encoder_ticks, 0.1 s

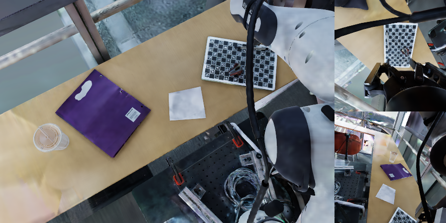R joints -9 30 -22 -99 13 127 -89, 583 -315 181, -1 0 -100, -80 60 1, 68. Camera 298 184 989, 22 -12 -97, -48 -88 0
1943,2390,1801,919,2196,3496,1031,68

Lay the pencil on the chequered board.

done
